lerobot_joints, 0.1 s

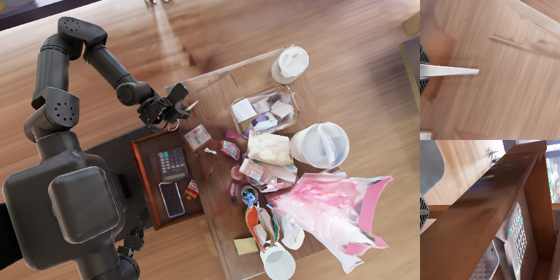R joints 61 -23 5 -76 12 -59 18, -5 -150 -93, 55 71 -44, 79 -61 0, 0. L joints -34 69 -64 -139 123 -1 80, 346 193 42, 31 3 -95, 32 -94 8, 15. Camera 380 -4 1177, 1 4 -100, 93 -38 0
{"right_j1.pos": 61.4, "right_j2.pos": -22.6, "right_j3.pos": 5.4, "right_j4.pos": -75.8, "right_j5.pos": 12.2, "right_j6.pos": -59.2, "right_j7.pos": 18.3, "right_grip.pos": 0, "left_j1.pos": -34.2, "left_j2.pos": 68.7, "left_j3.pos": -64.3, "left_j4.pos": -139.1, "left_j5.pos": 123.1, "left_j6.pos": -0.9, "left_j7.pos": 79.7, "left_grip.pos": 14}

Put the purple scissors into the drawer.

{"right_j1.pos": 61.4, "right_j2.pos": -22.6, "right_j3.pos": 5.4, "right_j4.pos": -75.8, "right_j5.pos": 12.2, "right_j6.pos": -59.2, "right_j7.pos": 18.3, "right_grip.pos": 0, "left_j1.pos": -29.9, "left_j2.pos": 69.6, "left_j3.pos": -68.4, "left_j4.pos": -146.7, "left_j5.pos": 116.2, "left_j6.pos": -0.4, "left_j7.pos": 78.8, "left_grip.pos": 0}
